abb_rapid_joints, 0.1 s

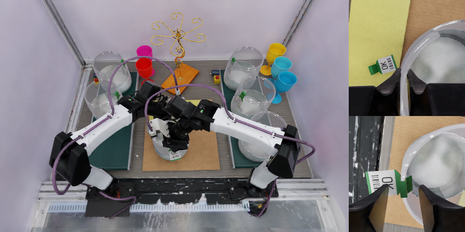R joints 60 91 85 -57 -23 -33, 136 31 192, -14 56 -82, 98 17 -5, 44. L joints -36 84 66 -32 23 38, 276 44 162, 23 -67 -71, -97 -18 -14, 7. Camera -169 8 955, 49 2 -87, -1 -100 -2
T_ROB_R: MoveAbsJ [59.9,91.5,85.2,-57.2,-23.2,-33.3], vmax, fine, tool0;
T_ROB_R: g_MoveTo 43.9;
T_ROB_L: MoveAbsJ [-36.1,84.2,66.2,-32.3,23.4,38.1], vmax, fine, tool0;
T_ROB_L: g_MoveTo 7.3;

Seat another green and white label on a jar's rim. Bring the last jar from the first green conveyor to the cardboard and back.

T_ROB_R: MoveAbsJ [59.9,91.2,85.2,-56.3,-23.6,-33.0], vmax, fine, tool0;
T_ROB_R: g_MoveTo 60.2;
T_ROB_L: g_MoveTo 0.0;
